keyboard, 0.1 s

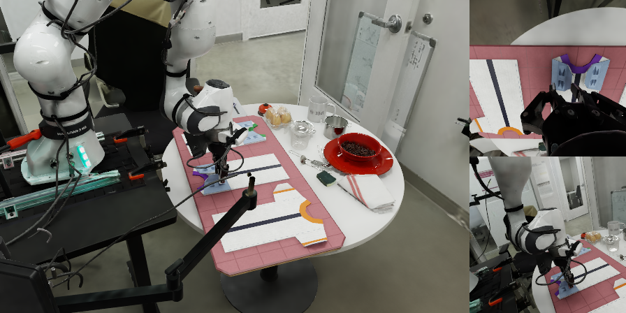R -45 821 1009, 0 100 1, -30 -1 95, 44. Camera 894, 0 59 81, 100 0 0

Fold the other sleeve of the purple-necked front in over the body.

> r1
